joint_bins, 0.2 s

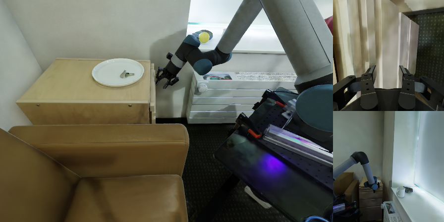R joints -192 -35 106 -177 -64 33, 665 106 -33, 32 37 -87, -57 -65 -49, 42. Camera 110 630 516, 49 -51 -71, -69 -72 5

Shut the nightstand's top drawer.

130 129 126 129 128 130 125
